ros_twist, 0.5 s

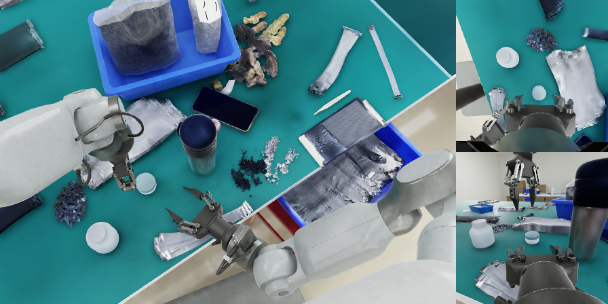R 443 7 39, 82 48 -32, 51 -86 0, 66. L 514 87 123, -1 0 -100, 100 -8 -1, 75. Camera 118 4 1064, 36 -14 -92, -37 -93 0

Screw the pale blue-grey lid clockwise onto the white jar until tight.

right_twist: {linear: {x: -0.015, y: -0.022, z: 0.013}, angular: {x: 0.00, y: 0.00, z: 0.00}}
right_gripper: {position: 0.066}
left_twist: {linear: {x: 0.001, y: 0.000, z: 0.003}, angular: {x: 0.00, y: 0.00, z: 0.00}}
left_gripper: {position: 0.075}
